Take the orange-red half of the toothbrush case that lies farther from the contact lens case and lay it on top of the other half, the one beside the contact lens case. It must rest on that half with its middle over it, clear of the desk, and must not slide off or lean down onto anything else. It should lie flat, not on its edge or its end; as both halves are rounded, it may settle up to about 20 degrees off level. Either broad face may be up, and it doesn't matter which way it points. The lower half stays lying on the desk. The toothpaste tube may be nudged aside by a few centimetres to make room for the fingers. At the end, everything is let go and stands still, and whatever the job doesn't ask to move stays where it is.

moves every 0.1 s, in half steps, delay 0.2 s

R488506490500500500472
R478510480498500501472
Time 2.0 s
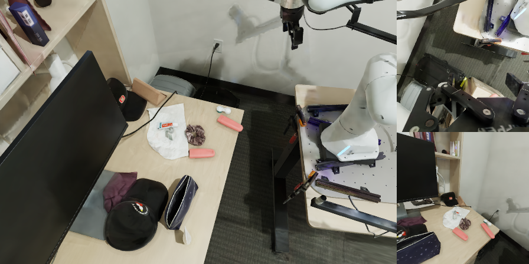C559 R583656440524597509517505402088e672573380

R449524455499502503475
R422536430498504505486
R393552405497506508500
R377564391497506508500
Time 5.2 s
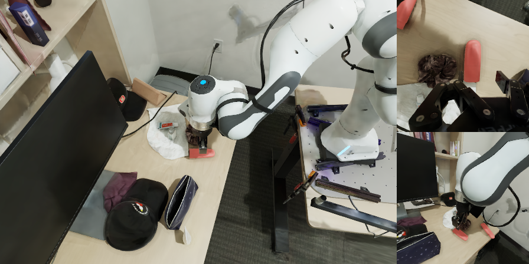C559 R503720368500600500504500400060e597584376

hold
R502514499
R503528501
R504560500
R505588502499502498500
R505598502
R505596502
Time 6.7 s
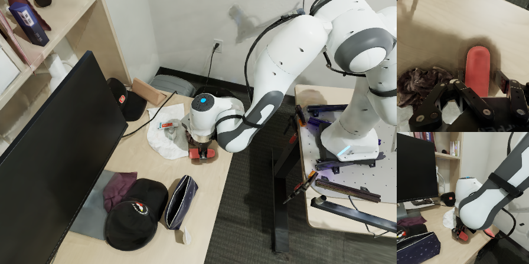C559 R504740368500600500503500400060e586593375

hold
R501500502500500500460
R501500502500500500460
R501500502500500500460
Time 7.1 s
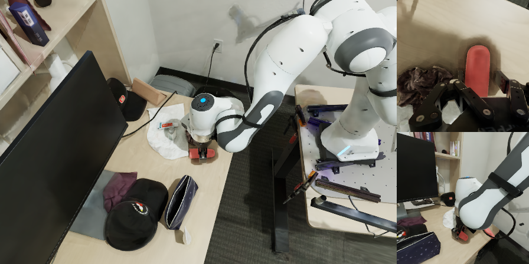C559 R504740368500600500503500400059e586593375

R501500502500500500460
R501500502500500500460
R501500502500500500460
R501500502500500500460
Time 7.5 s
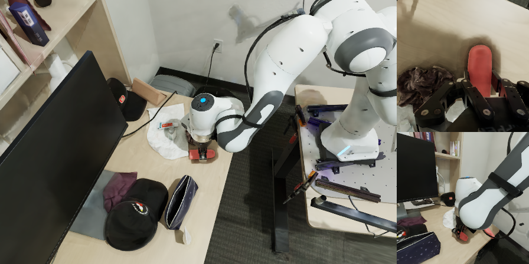C559 R504740368500600500503500400041e586593375

hold
hold
hold
hold
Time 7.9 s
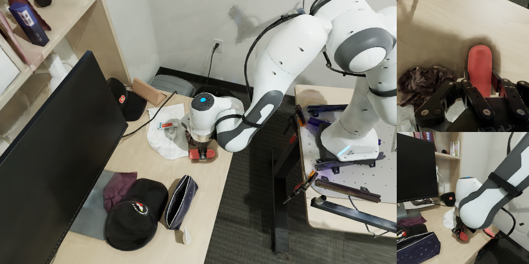C559 R504740368500600500503500400041e587592376

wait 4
R502488499
R502478499
R503446501500504500490
R504416503500508500490
R528386528502520499490
R556368554501532497490
R591388592501542497490
R621412617501550497490
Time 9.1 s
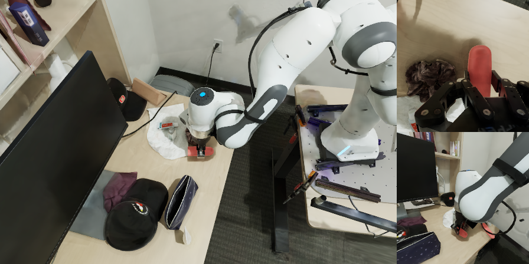C559 R502731369499600500498500400041e591589376

R640448632500554496490
R648470630498554496490
R633484615499552498490
R615490598498548501490
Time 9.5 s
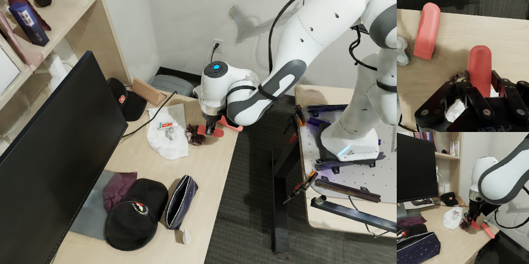C559 R518720389501600501471501404041e605579381

R587490567499538503490
R564490543499530503490
R538486521500518504490
R522486507500510504490
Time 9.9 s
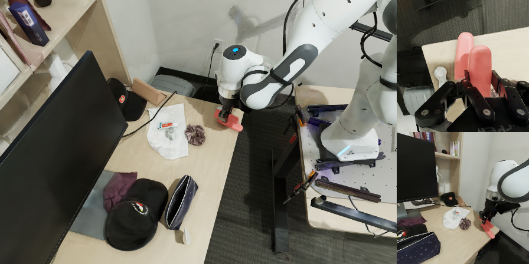C559 R532721404502600500452501412041e612575385

R512486501500506504490
R509486500
R507486501
R507486501
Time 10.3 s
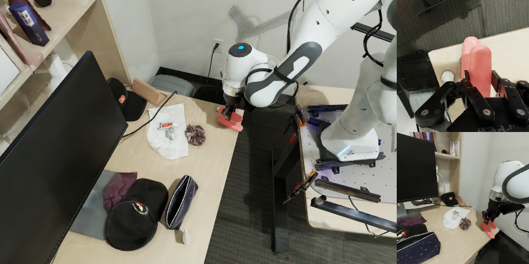C559 R533721404501600500449501414041e614574385

R507488501
R506490499
R503496496
R500500496
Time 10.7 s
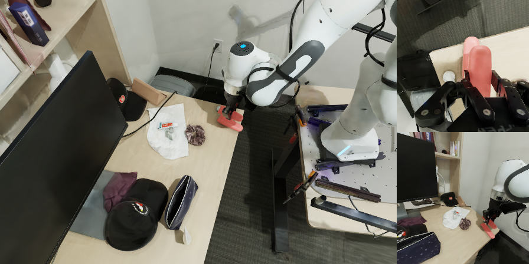C559 R534720405500600500448500415041e615574385

hold
hold
hold
R497502504
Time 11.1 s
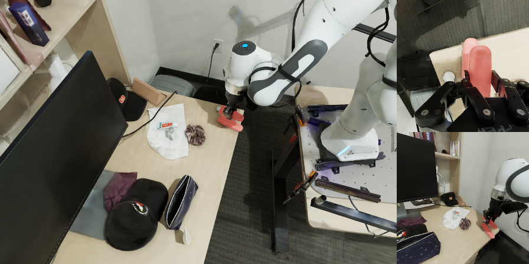C559 R534719404500600500448500415041e617573385

R499502503
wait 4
R502516504499502503490
R505530509498502505490
R507558510497506508490
R511580512497506511490
R510576511497502508490
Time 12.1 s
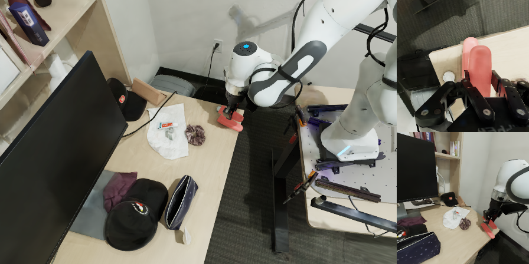C559 R534721404498600500446499416041e615574385

R506566508
R501548502
R496534500
R495520498
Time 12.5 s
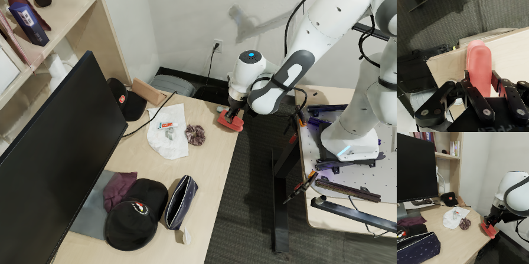C559 R536731406494600500444496418041e609577385

R493512499
R491506500
R491504500
R491504500
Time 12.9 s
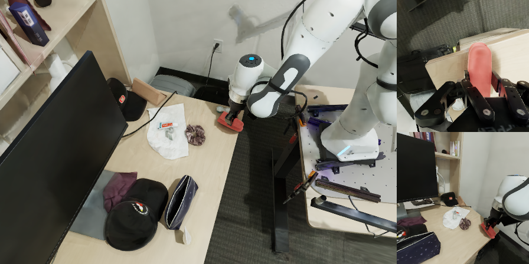C559 R537733406494600500444497417041e606578385

R490504498
R493504499
R496504500
R497504499
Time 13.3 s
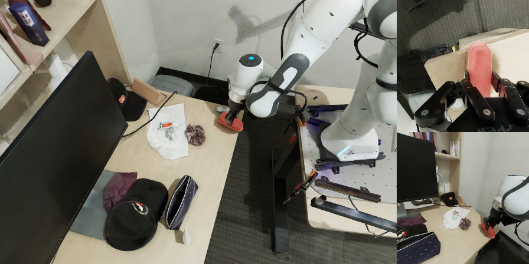C559 R536733406493600499445496417041e606578386

hold
hold
hold
hold
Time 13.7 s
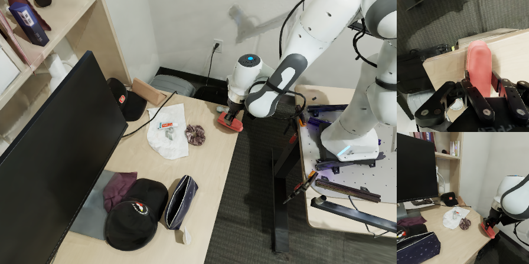C559 R535734406493600499445496417041e605579386

hold
R500498500500502500526
R500498500500502500526
R500498500500502500526
R500498500500502500518
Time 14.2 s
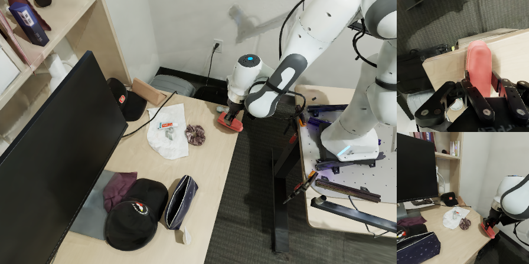C559 R535734406493600499445495417044e605579386

R502498499500502500508
hold
hold
hold
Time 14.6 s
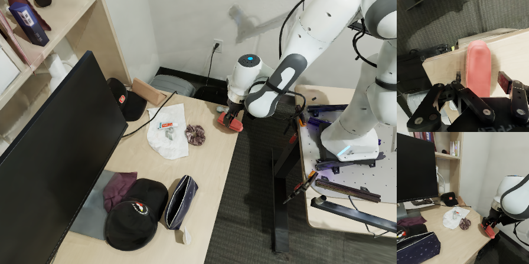C559 R535734406493600499445495417066e605579386

hold
hold
hold
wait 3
R502488499
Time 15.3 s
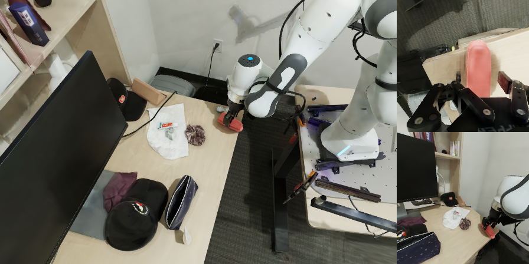C559 R535734406493600499444495417066e605579386

R502478499
R503454501
R504434500
R509412500
R512398498
R517410498
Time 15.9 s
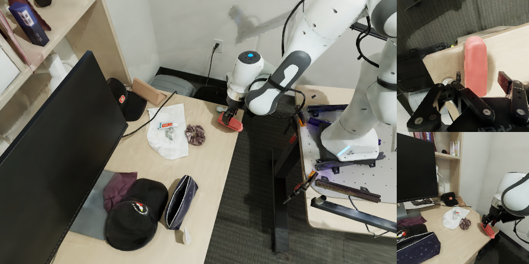C559 R534728406492600499444495418066e610576385

R520428499
R521458498
R522480500
R521494500
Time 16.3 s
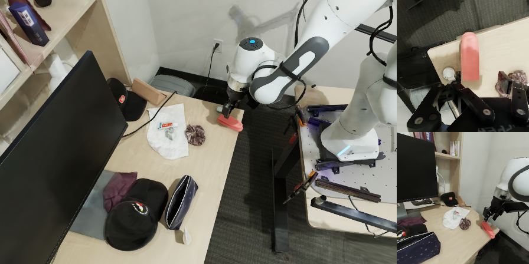C559 R533717406491600499444494418066e619572385

R517500502
R515500503
R513498502
R510498502
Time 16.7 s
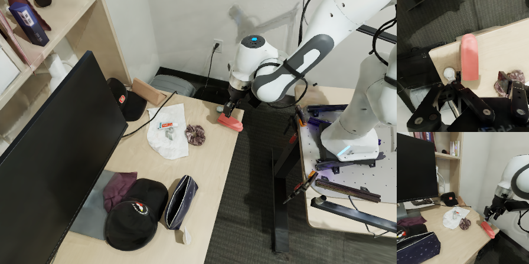C559 R534715405492600498444494418066e622572385

R507496501
R504496500
hold
hold
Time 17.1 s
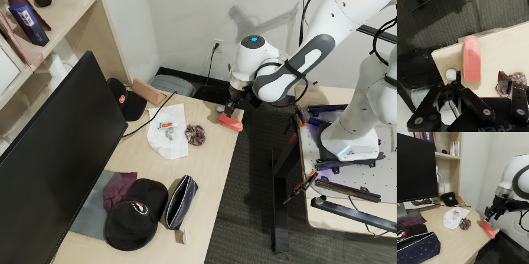C559 R535715406493600499444496417066e622571385

hold
hold
hold
hold
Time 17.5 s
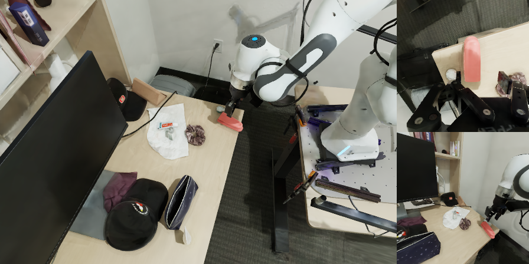C559 R536715406493600499444495417066e623571385

hold
hold
hold
hold
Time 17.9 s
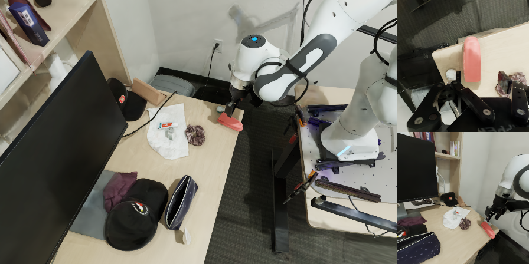C559 R536715406493600499444495417066e623571385

hold
hold
hold
hold
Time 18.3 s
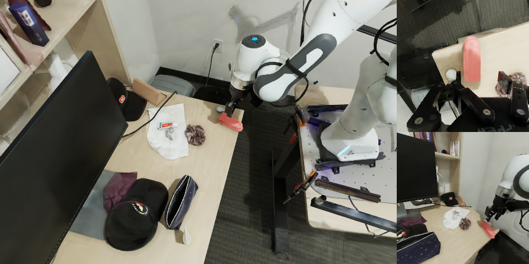C559 R536715406493600499444495417066e623571385

hold
hold
hold
hold
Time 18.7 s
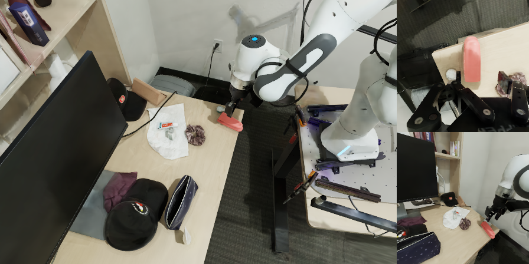C559 R536715406493600499444495417066e623571385

done
